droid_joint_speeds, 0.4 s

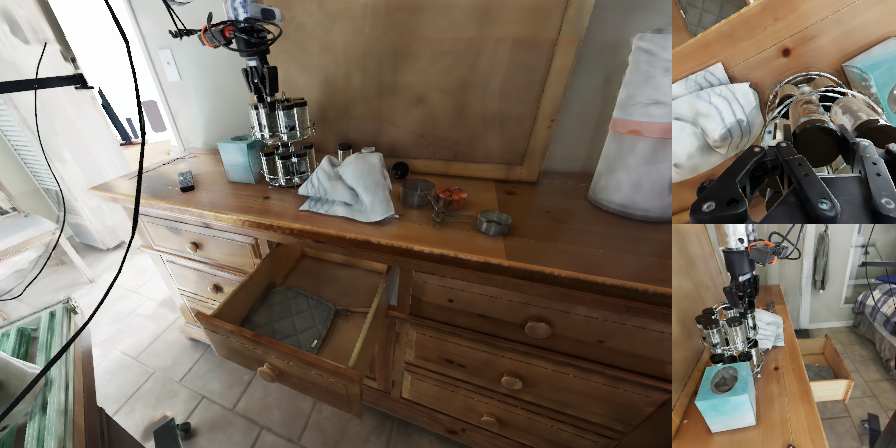R joints 0 24 22 -84 -11 107 22, 652 205 232, 3 0 -100, -2 100 0, 45. Camera 301 -504 342, 52 67 -53, 76 -64 -7

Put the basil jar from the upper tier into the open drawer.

[0.01, -0.05, 0.01, 0.11, 0.02, -0.16, -0.01, 0.94]
